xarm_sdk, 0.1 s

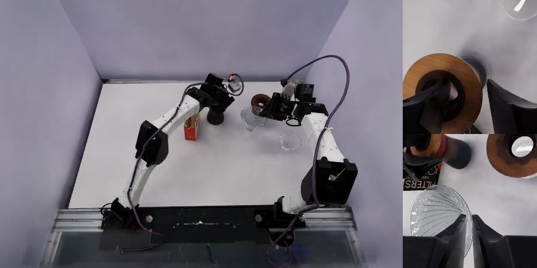R 378 -249 208, 61 48 -63, 14 -85 -51, 6. L 484 -87 133, 49 -56 -67, -82 -55 -14, 48. Camera -164 13 953, 51 -1 -86, -1 -100 0
right.set_servo_cartesian([378.3, -248.8, 207.7, -140.9, -35.7, -16.2])
right.set_gripper_position(61)
left.set_servo_cartesian([484.5, -87.4, 133.0, -168.0, -46.8, -64.8])
left.set_gripper_position(484)

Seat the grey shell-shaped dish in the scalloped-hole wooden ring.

right.set_servo_cartesian([402.5, -281.7, 230.6, -139.5, -36.4, -19.0])
right.set_gripper_position(0)
left.set_servo_cartesian([478.8, -86.6, 134.3, -168.4, -46.4, -64.1])
left.set_gripper_position(486)
